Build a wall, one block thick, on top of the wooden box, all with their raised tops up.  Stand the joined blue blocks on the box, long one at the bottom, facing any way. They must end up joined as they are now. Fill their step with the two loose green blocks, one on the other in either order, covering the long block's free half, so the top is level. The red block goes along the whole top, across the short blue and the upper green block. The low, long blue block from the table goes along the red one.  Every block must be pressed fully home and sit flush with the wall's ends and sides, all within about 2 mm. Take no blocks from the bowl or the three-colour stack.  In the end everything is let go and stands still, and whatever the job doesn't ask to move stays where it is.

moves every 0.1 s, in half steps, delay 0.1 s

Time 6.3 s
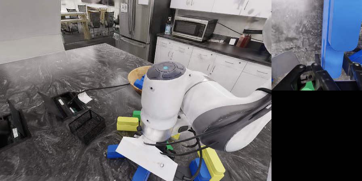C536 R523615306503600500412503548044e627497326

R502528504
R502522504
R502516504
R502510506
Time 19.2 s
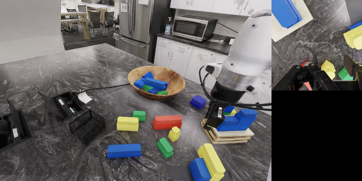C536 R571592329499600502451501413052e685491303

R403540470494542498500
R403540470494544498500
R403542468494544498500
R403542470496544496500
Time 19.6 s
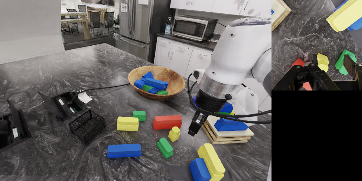C536 R559596324499600501433500426052e672489306

R427534481496530496500
R433538485498526496500
R441538488498524498500
R445538488500524498500
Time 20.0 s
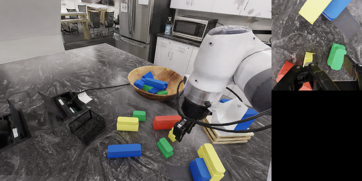C536 R550600321499600500422499438052e661488310

R460530492500518498500
R466532493500514498500
R470532495500514498500
R474532497500512498500
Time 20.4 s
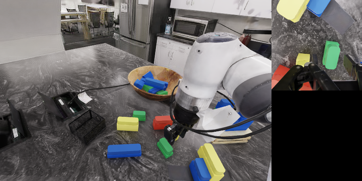C536 R545603320500600500416500445052e655488313

R476532497500510498500
R478528497500508498500
R482528499500508500500
R484530499500508500500
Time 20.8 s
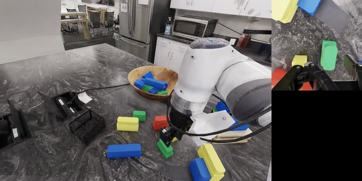C536 R543606319500600500413500450052e651489315

R488530498500508500500
R492526498
R494520500
R496516500
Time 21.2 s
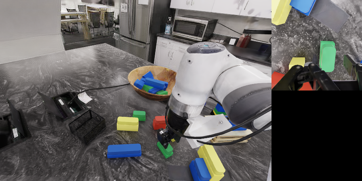C536 R542608319500600499412499453052e650489316

R496514502
R496512500
R496512500
R496512500
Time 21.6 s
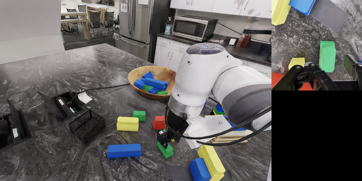C536 R542608319500600500412500453052e649489316

R496510500
R498506500
hold
hold
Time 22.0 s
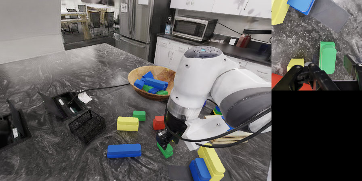C536 R541610319500600500412500453052e648489317

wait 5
R502516500
R502532500502502498500
R502546500
R502554498
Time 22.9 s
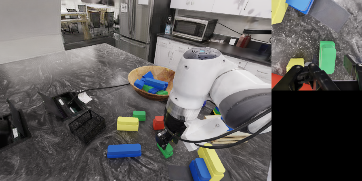C536 R541612319500600501411501453052e646490318

R502552498
R504544498
R506532500
R506526500
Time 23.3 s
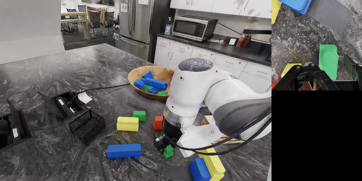C536 R540617319501600500411501454052e642491320

R506524502
R508524502
R508522502
R508522502
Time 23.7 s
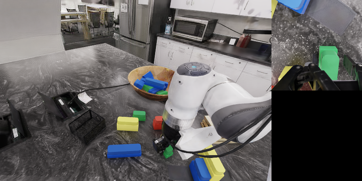C536 R540620319501600500411501454052e641491321

R508522502
R508518502500500502491
R508514502500500502491
R510510504500500502493
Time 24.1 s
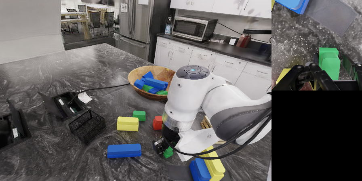C536 R540622318501600500411501454042e640492322

R510508504
R510508504
R510506504
R508502504
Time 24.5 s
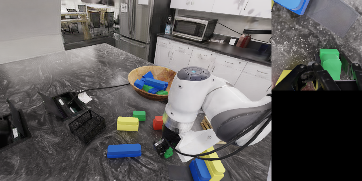C536 R540623318500600500411500454042e640492322

R504500504
R502496504
R502496502
R502496500502498500460
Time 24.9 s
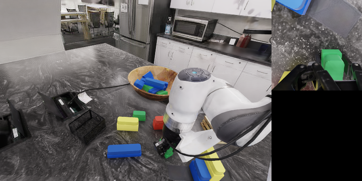C536 R541623319500600500411500454042e640492322

R502496498502498500460
R502496498502498500460
R502498498500498498468
R502498498500498498468
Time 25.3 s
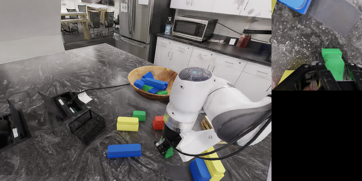C536 R541623319500600500411500454032e640492321

R500500498500500498468
hold
hold
hold
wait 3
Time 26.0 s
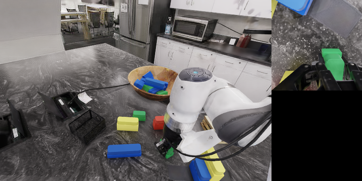C536 R541623319500600500411501454032e640492321

hold
hold
R496498500
hold
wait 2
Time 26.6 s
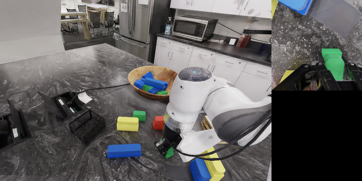C536 R541623319501600501411501454032e640491321

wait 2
R500480498
R500456498
R510424502500484500490
R522396503498468502490
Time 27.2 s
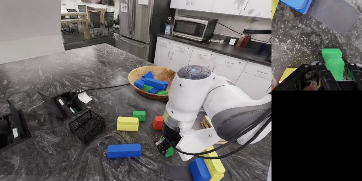C536 R541620319501600501412502453032e642491321

R544394508498458502490
R563402515498454504490
R579424521498454504490
R593446524498456502490
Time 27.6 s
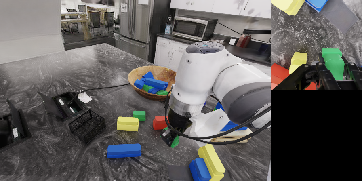C536 R545604321501600501424502435032e653489314

R601462526498458502490
R603470526498458502490
R601472524498458504490
R601472524498458504490
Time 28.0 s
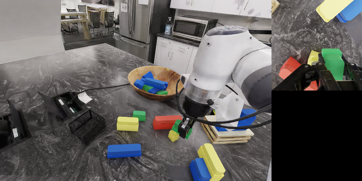C536 R557599326503600501439502421032e666488309

R601472522496458504490
R601472522496458506490
R599472522496458506490
R597472522496458506490
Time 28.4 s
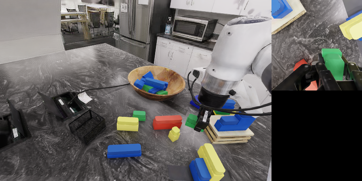C536 R570594330503600501456502410032e680490305

R597474520496458506490
R595476522498456506490
R595482524498456506490
R595486526500456506490
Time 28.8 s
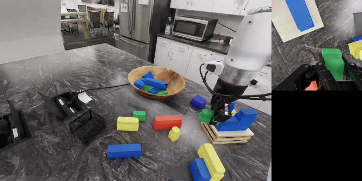C536 R583589334503600499475500403032e693494302

R571494519502468506490
R565504519502470506490
R561510518502472504490
R559514518500472504490
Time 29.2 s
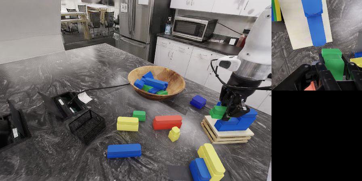C536 R592587336502600499488499401032e703499301

R543512514500480504490
R536514511500482506490
R532516511502482504490
R530520509502484504490
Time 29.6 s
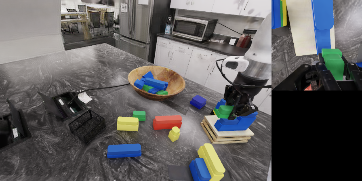C536 R598588338502600499498499400032e709502300

R526520509502484504490
R524518509500486504490
R522518509500486504490
R520518507500488504490
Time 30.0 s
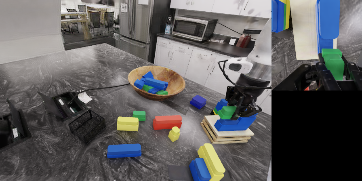C536 R601589339502600499503499400032e712504300

R520518507502488504490
R514516505502490504490
R510512504502492504490
R506510504500494504490
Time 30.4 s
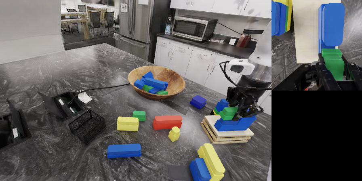C536 R603590340502600499507499400032e713506299

R504508504500496504490
R504508504
R504508504
R504508504
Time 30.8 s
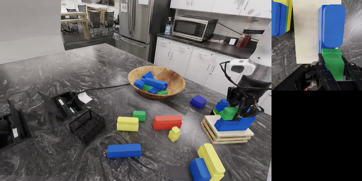C536 R604591340502600499508499400032e714507299

R500506504
R498504504
R496502504
R496502504
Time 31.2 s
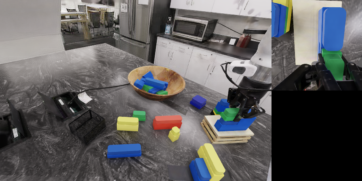C536 R604591340501600499509499400032e715507299

R496500504
R498500504
hold
hold
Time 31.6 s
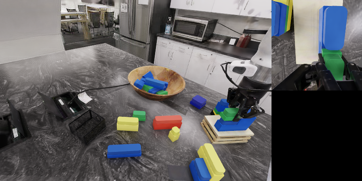C536 R604591340500600499509499400032e716508299

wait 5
R504504500
R508508502
R510510502
R512510502
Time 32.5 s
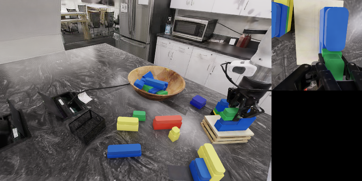C536 R605592340501600499509499400032e715508298

R510508502
R506506502
R504504500
hold
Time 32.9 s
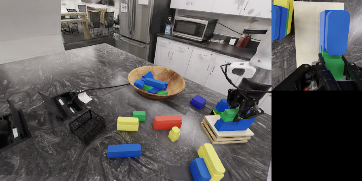C536 R605593341501600499509499400032e715508298

hold
R502502500
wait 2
R502502500
hold
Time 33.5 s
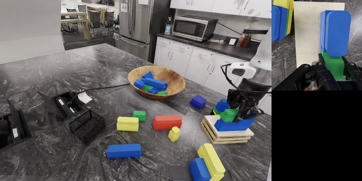C536 R606594341501600499509499400032e716508298

R502502500
R500504500
hold
R500504498
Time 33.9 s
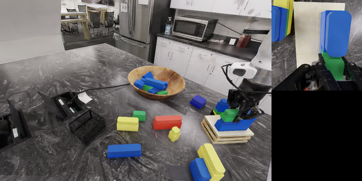C536 R606594341500600500509499400032e717509298

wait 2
R498506498
R498508498
R498510498
R498512498
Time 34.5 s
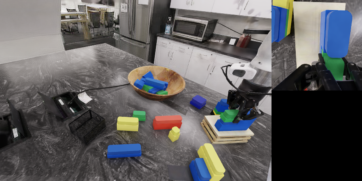C536 R606595341500600500509500400032e717509298

R498512498
R498512498
R498512498
R498512498
R500512498
R500510498
R500504498
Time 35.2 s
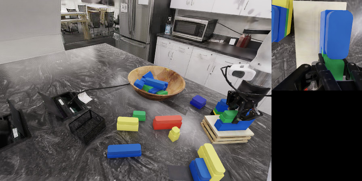C536 R606596341500600500509500400032e716509298

hold
R500496498
R500494498
R498494498
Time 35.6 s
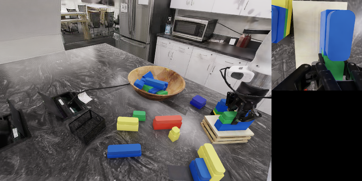C536 R606597341500600500509500400032e716508298

R498494498
R498494498
R498494498
R500494498
R500494498
R500492500
R500494500
R500494500
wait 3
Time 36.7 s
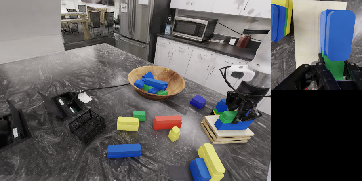C536 R606596341500600499509499400032e716508298

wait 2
R500508500
R500512500
R500516500
R500522500
R500526500
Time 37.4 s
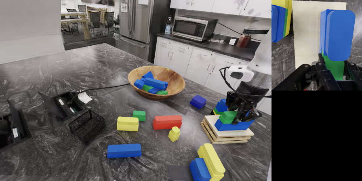C536 R606597341502600499509499400032e715507298

R500524500
R498522500
R498520500
R498520500
R498520500
R498520500
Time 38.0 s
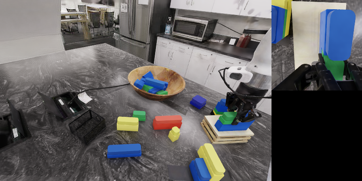C536 R606597341502600499509499400032e715507299

R500518500
R500512500
R500508500
R500508500
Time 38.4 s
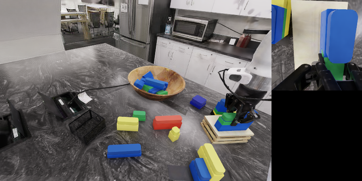C536 R606599341501600499509499400032e715507299

R500508500
R500508500
R502508498
R502508498
R502508498
R502508498
R502508498
R502508498
R502508498502500502520
R502508498502500502520
R502508498502500502520
R502504498502500502514
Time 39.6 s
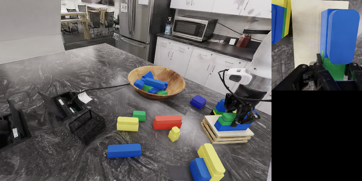C536 R606600341501600499509499400047e715507298

R500496500502500502505
R498490500
R498490500
R500492500
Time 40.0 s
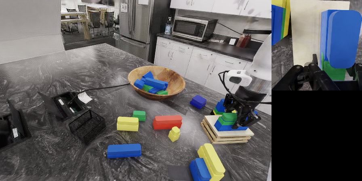C536 R606600341500600500509500400052e715508298

R500496500
hold
hold
hold
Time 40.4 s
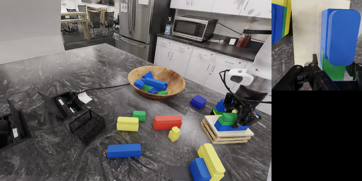C536 R606600341499600501509501400052e716508298

R502476498
R502452498
R490418502
R474392507500502498500
R448408512
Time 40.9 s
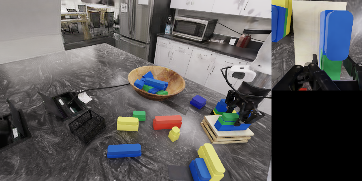C536 R605592341499600501509501400052e716508298

R429434517498504498500
R415472519498504494500
R405496522496504492500
R393512524496504492500
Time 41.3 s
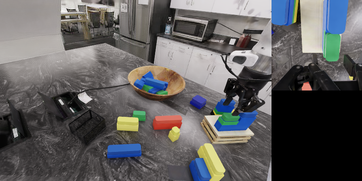C536 R598584342497600502507502400052e712505300

R387518527494504494500
R385522527494504496500
R385524527494504496500
R387524525496504496500
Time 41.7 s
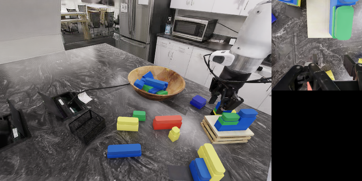C536 R583587346499600502506502400052e695494306

R387526525496504498500
R387526525496504498500
R387526527496504498500
R387528529496504498500
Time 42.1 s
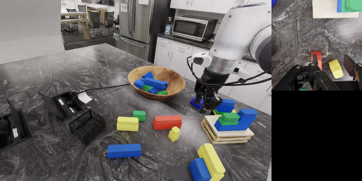C536 R572589348499600502505502400052e682490311

R387528531496504498500
R387530531496506498500
R387532533496506498500
R387534535
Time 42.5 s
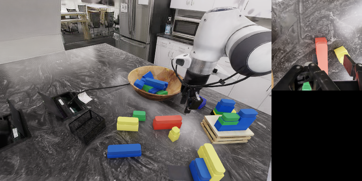C536 R557593351500600501503501400052e665488317

R387536535
R389540537500504500500
R391542536
R393546538500504500500
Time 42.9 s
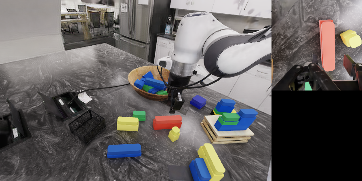C536 R545597353500600500501500400052e653489321

R396548540
R400548540502504498500
R409544538
R419540535
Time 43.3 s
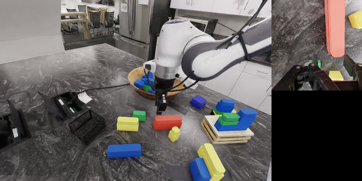C536 R533602356500600499500499400052e640492326

R431534531502504500500
R441528528
R451524526
R459520524
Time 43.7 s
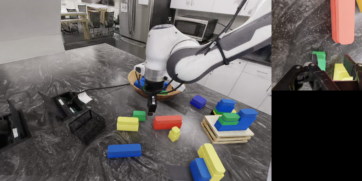C536 R524606358500600499498499400052e632496329

R463518524
R467518523
R469518523
R469520521
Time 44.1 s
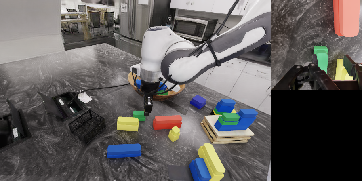C536 R521608359500600499498499400052e629497331

R473518521
R479516519
R483512519
R487510519
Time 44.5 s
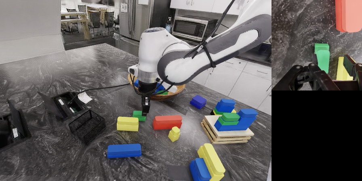C536 R519609359500600499498499400052e627498331

R489508518
R491508518
R491510516
R494508512
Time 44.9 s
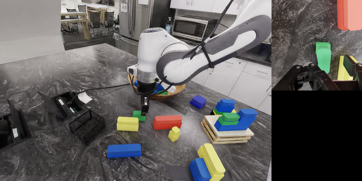C536 R518609360500600500498500400052e626499332

R496506510
R500502508
R500498504
R502496502
